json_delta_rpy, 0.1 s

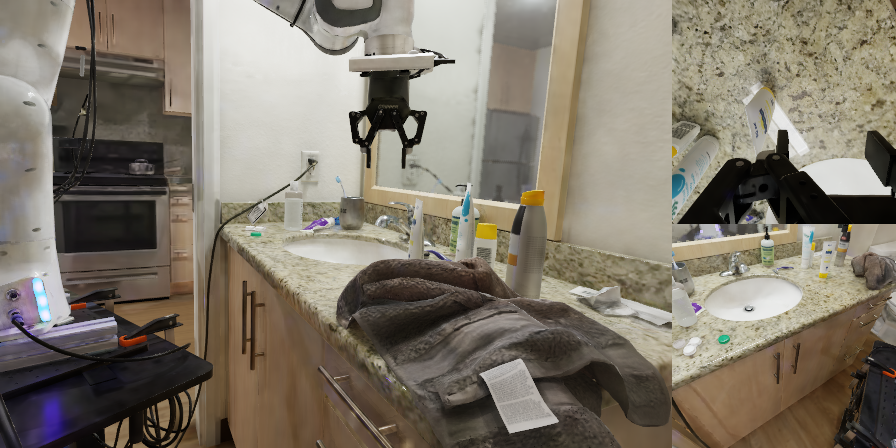R 450 -431 225, -3 -5 -100, -45 89 -3, 59. Camera -217 -814 224, 80 59 -15, 60 -80 4

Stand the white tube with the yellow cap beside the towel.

{"arm": {"position": {"x": 6.2, "y": -7.1, "z": -2.1}, "rotation": {"roll": 0.4, "pitch": -0.3, "yaw": 1.0}, "grip": 0.68}}
